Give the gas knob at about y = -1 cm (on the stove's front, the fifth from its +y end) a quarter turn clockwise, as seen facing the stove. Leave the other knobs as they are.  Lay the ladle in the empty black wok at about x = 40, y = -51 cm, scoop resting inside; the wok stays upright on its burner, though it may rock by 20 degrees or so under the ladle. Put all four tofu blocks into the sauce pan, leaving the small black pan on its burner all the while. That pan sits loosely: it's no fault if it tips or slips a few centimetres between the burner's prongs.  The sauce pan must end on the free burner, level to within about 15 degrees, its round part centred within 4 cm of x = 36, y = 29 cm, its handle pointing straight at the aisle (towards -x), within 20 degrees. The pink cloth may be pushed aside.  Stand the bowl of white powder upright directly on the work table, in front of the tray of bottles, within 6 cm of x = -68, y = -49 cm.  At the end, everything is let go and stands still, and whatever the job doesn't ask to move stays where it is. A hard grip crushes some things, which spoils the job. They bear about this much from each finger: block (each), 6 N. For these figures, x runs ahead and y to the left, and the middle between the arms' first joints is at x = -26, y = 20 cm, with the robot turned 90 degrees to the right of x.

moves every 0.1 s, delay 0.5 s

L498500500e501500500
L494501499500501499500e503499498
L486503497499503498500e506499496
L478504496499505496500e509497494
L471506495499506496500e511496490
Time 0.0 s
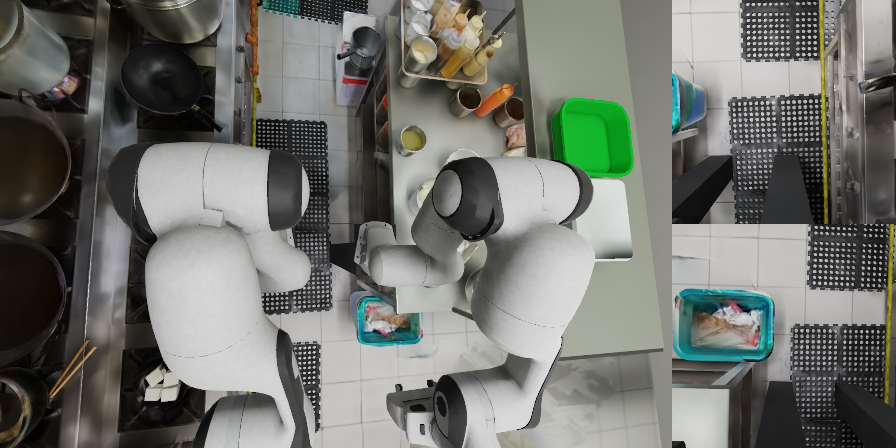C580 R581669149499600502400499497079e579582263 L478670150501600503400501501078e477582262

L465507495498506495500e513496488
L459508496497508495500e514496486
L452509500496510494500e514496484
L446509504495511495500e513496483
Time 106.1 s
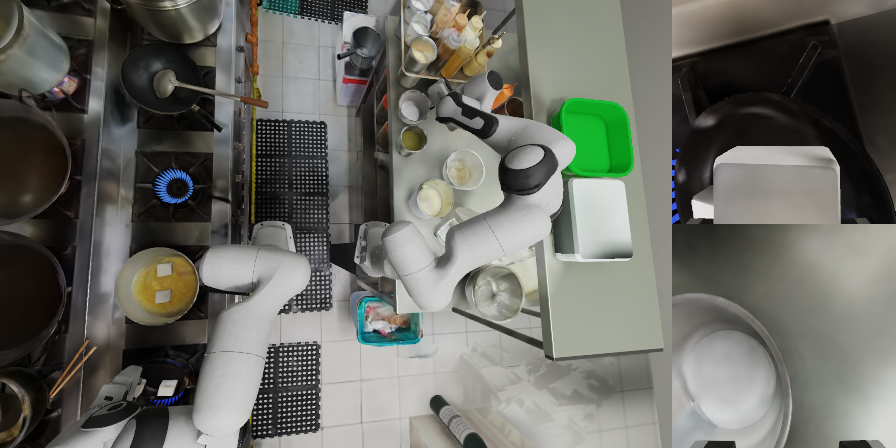C580 R645733387486598517563522425040e637624278 L368744126500600501523499597040e456623159

L497500532499497501500
L497500532e487488513
L497501532499497500500e486488514
L496500533499497500500
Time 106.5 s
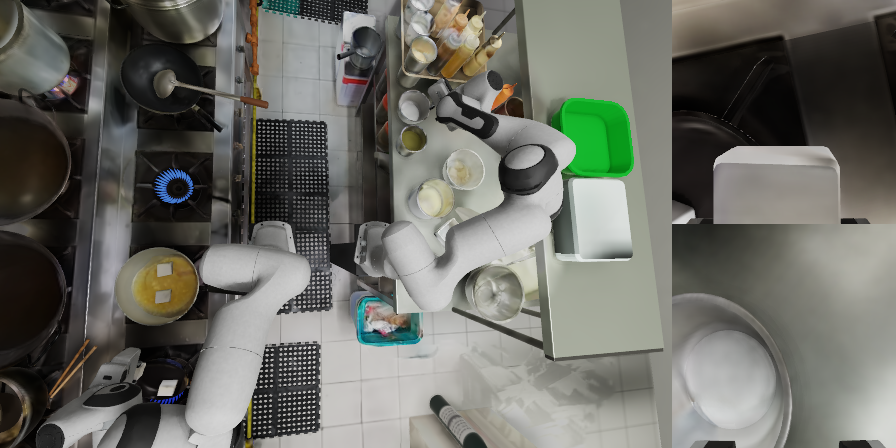C580 R645733387486598517563522425040e637624278 L367744140500600501519499598040e454618163

L496499532500497500500
L497500531500497500500
L497500531500497500500
L496500533499497500500
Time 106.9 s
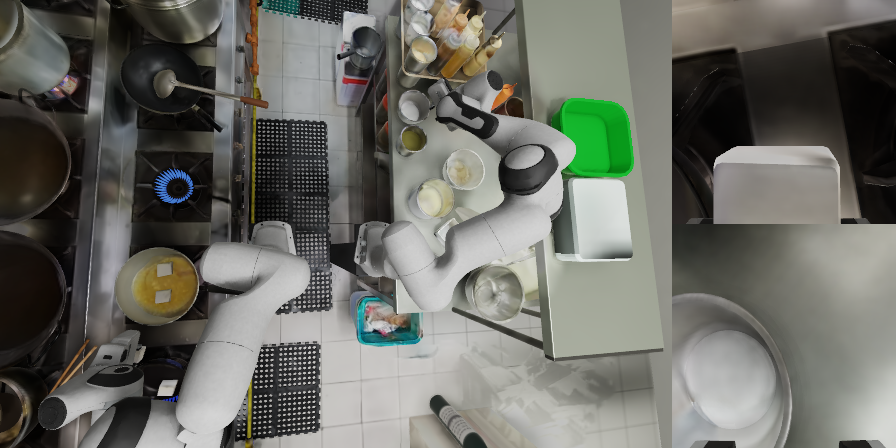C580 R645733387486598517563522425040e637624278 L366744153500600500516500599040e450614166

L496500533499497501500
L497500532499497501500
L497500532499497501500
L496500532499497500500
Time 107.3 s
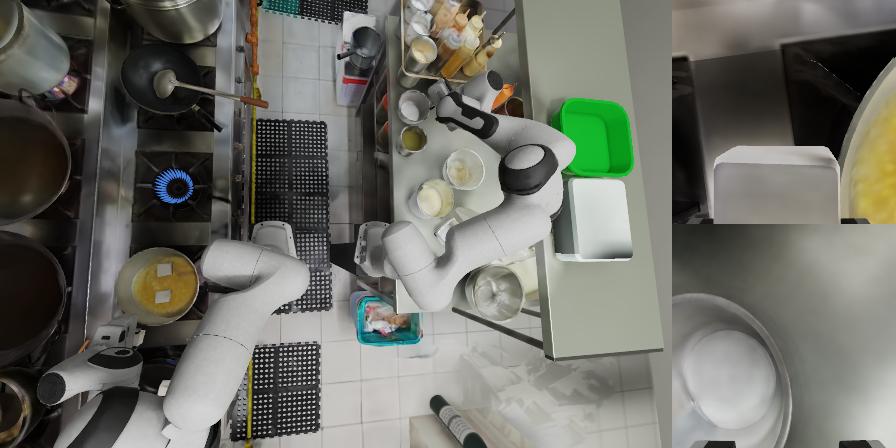C580 R645733387486598517563522425040e637624278 L365744167500600501511499599040e446611171

L496500532499497500500
L496500532500497500500e485494517
L497500531e486494517
L496505531500497501500
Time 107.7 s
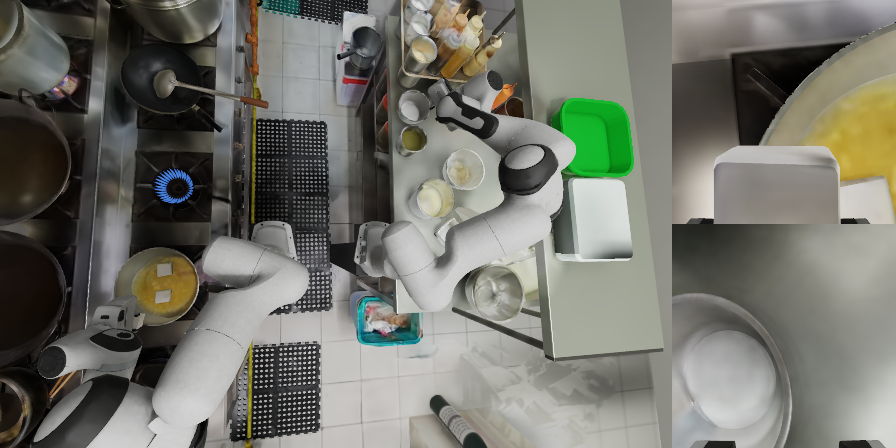C580 R645733387486598517563522425040e637624278 L364744181500600501507499600040e442609175

L496509531499497501500
L497520524499498501500
L497527518
L497520507
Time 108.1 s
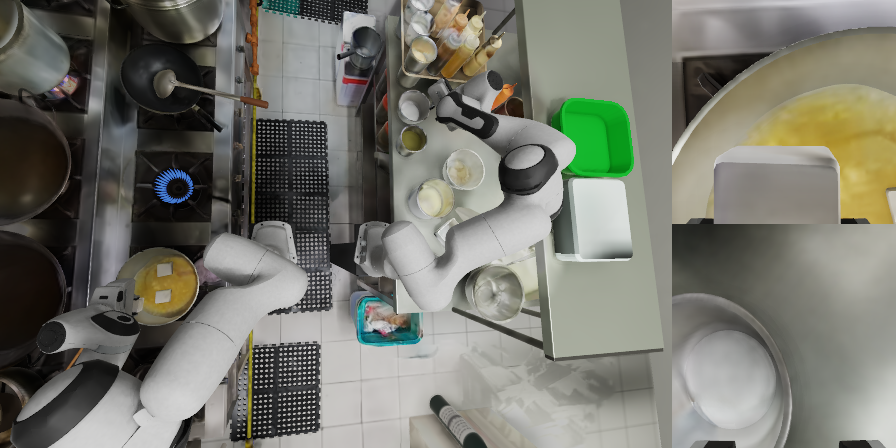C580 R645733387486598517563522425040e637624278 L362744195501600501503499600040e437607180

L497518502501499501500
L497516499
L498521502
L498516503
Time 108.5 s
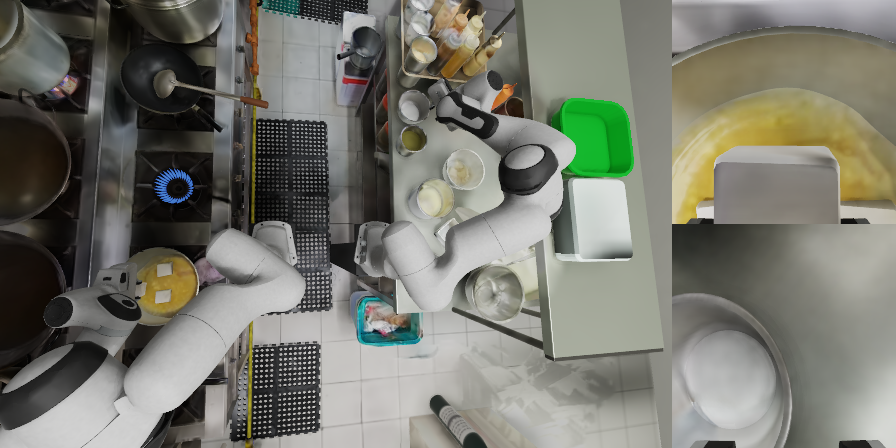C580 R645733387486598517563522425040e637624278 L362748206500600500500500600040e430608185

L497510500
L498508499
L499511500
L498511502
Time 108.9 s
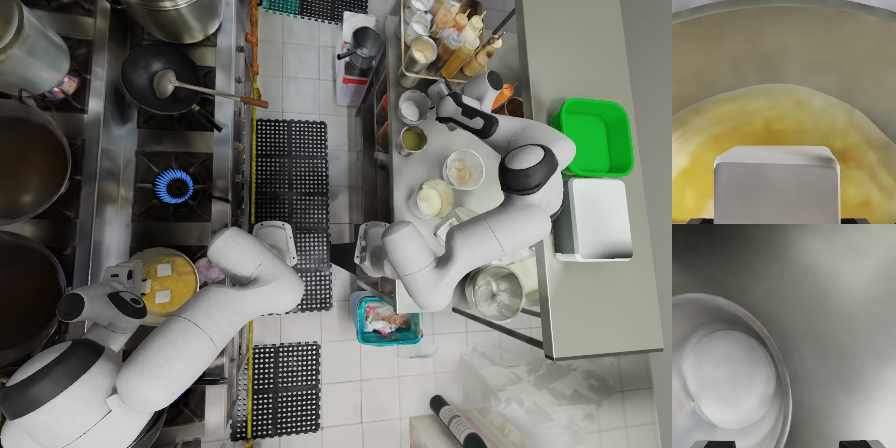C580 R645733387486598517563522425040e637624278 L362756208500600501499499600040e426614184

L497509500
L498508500
L499509500
L498506501
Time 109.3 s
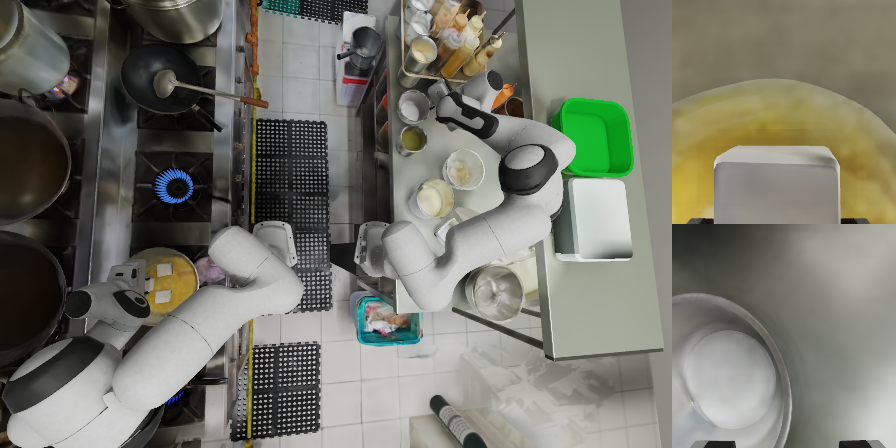C580 R645733387486598517563522425040e637624278 L362760208500600500499500600040e423618184

L498503501
L498501501
hold
hold
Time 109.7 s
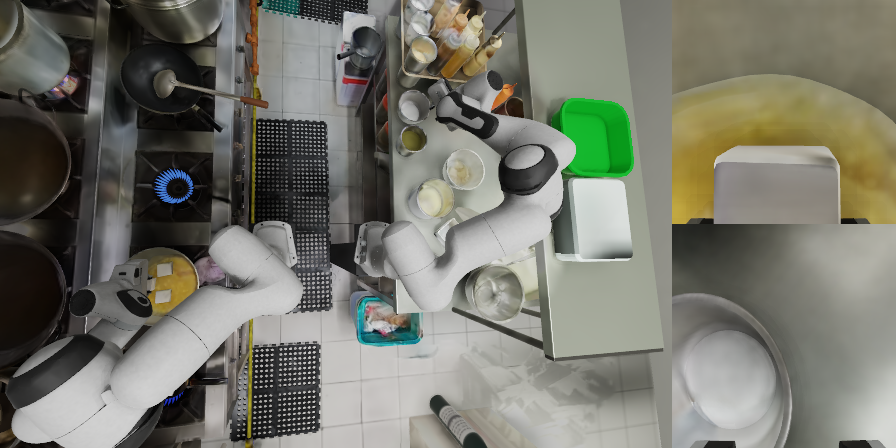C580 R645733387486598517563522425040e637624278 L362763208500600500499500600040e421620184

L499501500499500500519
L499501500499500500519
L499501500500500500510
hold
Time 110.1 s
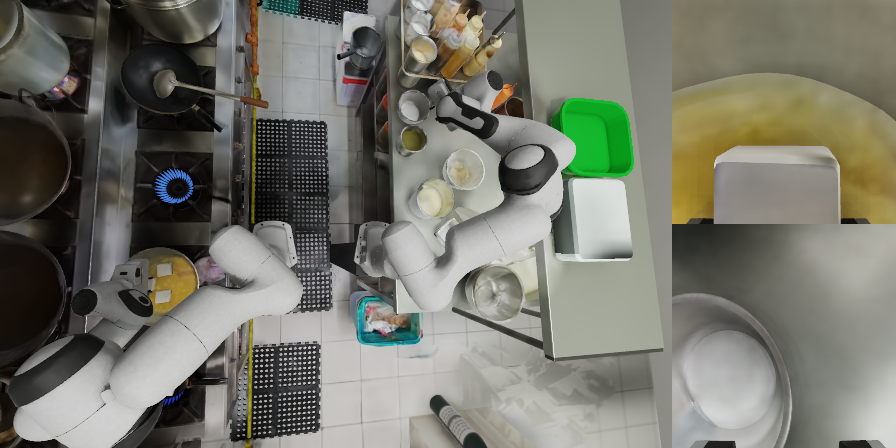C580 R645733387486598517563522425040e637624278 L361764208500600501499499600040e421621184

hold
hold
hold
hold
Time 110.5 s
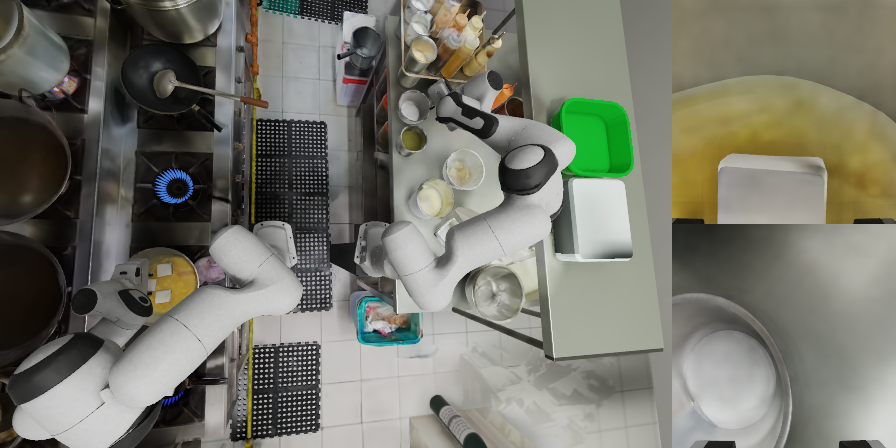C580 R645733387486598517563522425040e637624278 L361765208500600500499500600061e420621184

L500482496
L500463492
L506452482500497499500
L512457476501494498500
L515478473503492498500
L515490471503491498500
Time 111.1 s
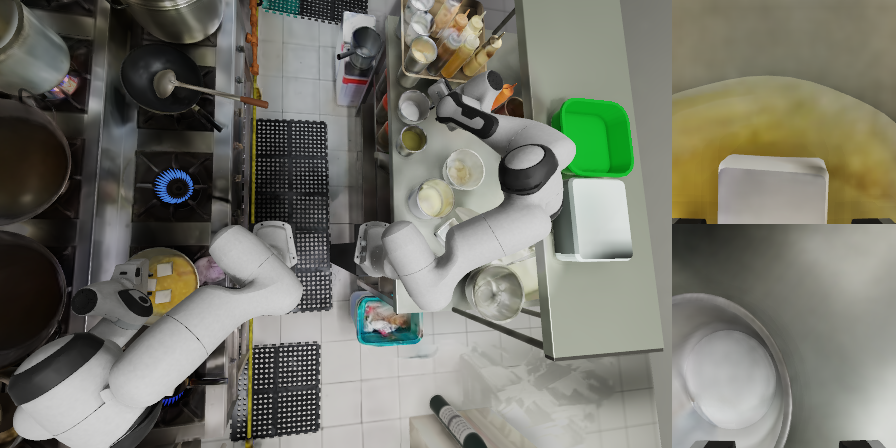C580 R645733387486598517563522425040e637624278 L361764208500600500499500600059e422620184

L515498471503490498500
L515498472503489497500
L515499470503489497500
L515499470503490498500
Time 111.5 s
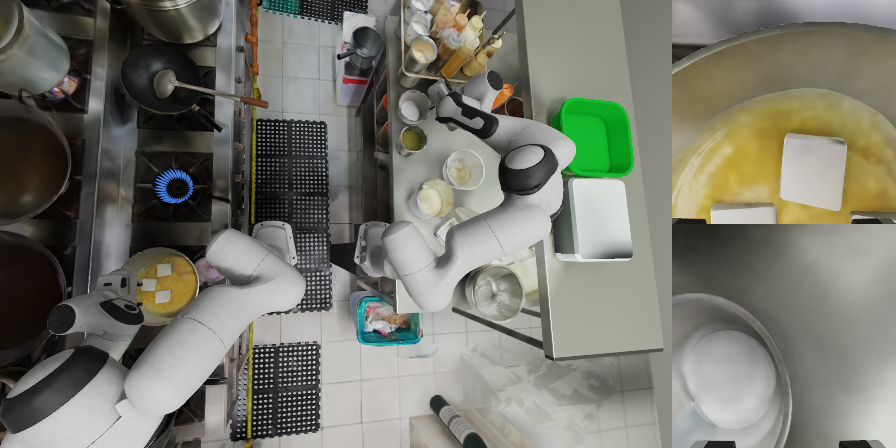C580 R645733387486598517563522425040e637624278 L363748200500600501493499600059e432609182

L513499470503490498500e513499493
L512500470503489498500e511500493
L510501469503489498500
L510501468502489498500
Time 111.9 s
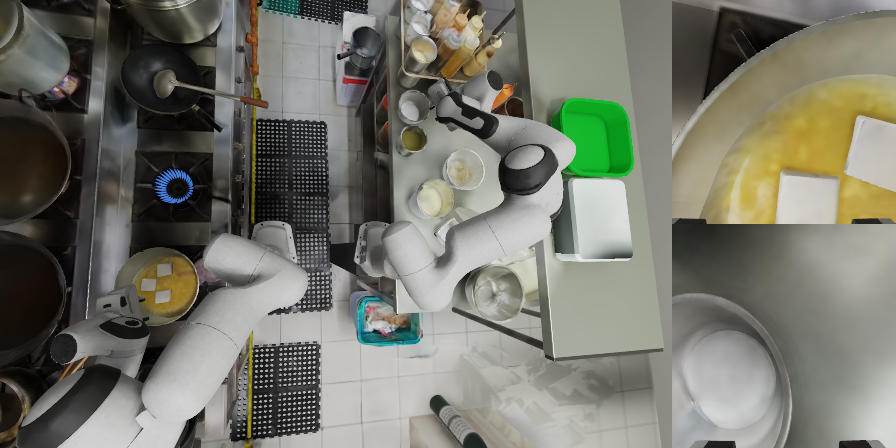C580 R645733387486598517563522425040e637624278 L369747187503600506477495597059e439608177

L509503468503489498500
L507503468503489498500
L504503468504489497500
L504503467503490497500
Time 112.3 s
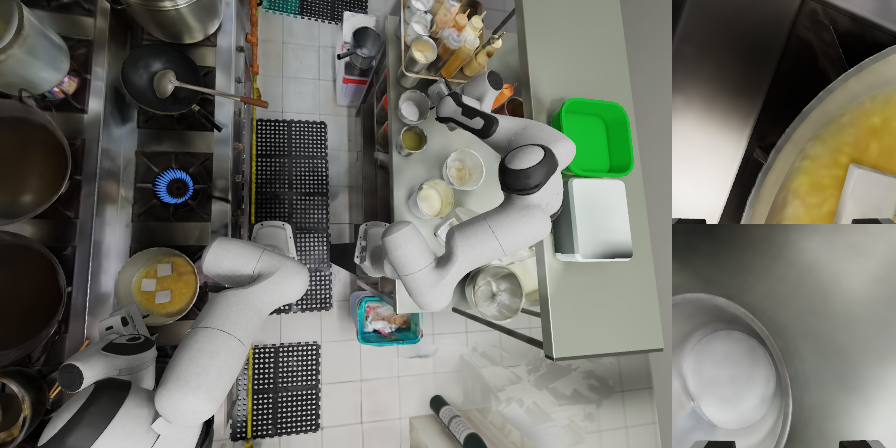C580 R645733387486598517563522425040e637624278 L374747174504599511461491592059e445608173

L502504467503490498500
L502505468503489498500
L501506468504489498500
L500505467503489498500
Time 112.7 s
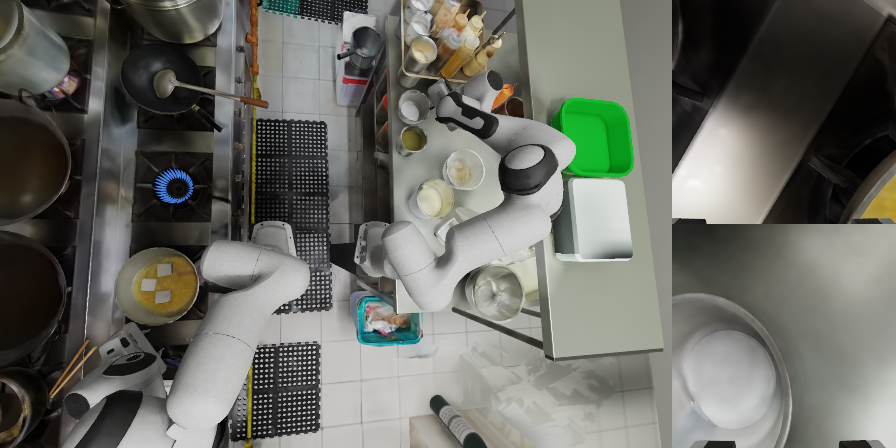C580 R645733387486598517563522425040e637624278 L378748160504599516445489583059e450611169

L499505467503489498500
L500506467503489497500
L500506467503489497500
L499506466503489498500
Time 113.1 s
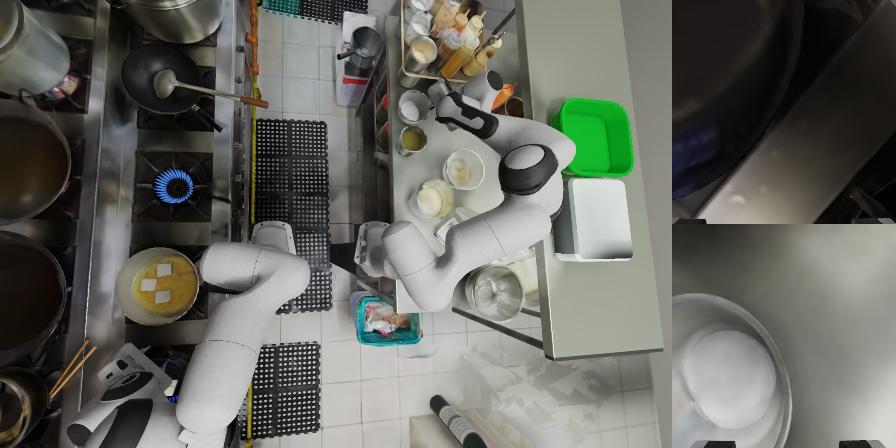C580 R645733387486598517563522425040e637624278 L379750146504598521432487572059e453616164

L499505466503489498500
L500505467503490498500
L500503481502494498500
L499503484502495498500e492509499
